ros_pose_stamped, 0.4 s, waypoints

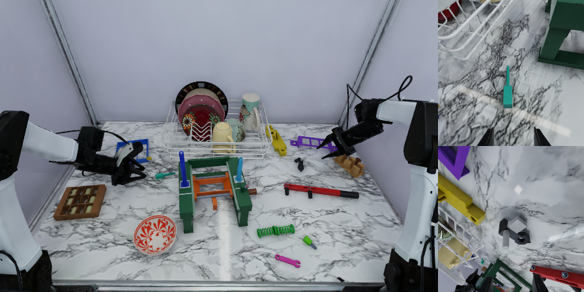R 458 -373 91, 21 60 -77, -74 -41 -53, 34. L 376 263 60, 31 -75 -58, -92 -38 -1, 36. Camera -186 11 652, 77 -1 -64, 0 -100 2
right_pose: {position: {x: 0.4580, y: -0.3734, z: 0.0908}, orientation: {x: -0.840, y: 0.425, z: 0.043, w: 0.334}}
right_gripper: {position: 0.0337}
left_pose: {position: {x: 0.3756, y: 0.2633, z: 0.0604}, orientation: {x: 0.739, y: -0.496, z: 0.381, w: 0.251}}
left_gripper: {position: 0.0363}

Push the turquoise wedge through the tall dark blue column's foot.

right_pose: {position: {x: 0.4580, y: -0.3733, z: 0.0907}, orientation: {x: -0.840, y: 0.425, z: 0.043, w: 0.334}}
right_gripper: {position: 0.0346}
left_pose: {position: {x: 0.3806, y: 0.2691, z: 0.0546}, orientation: {x: 0.745, y: -0.496, z: 0.374, w: 0.242}}
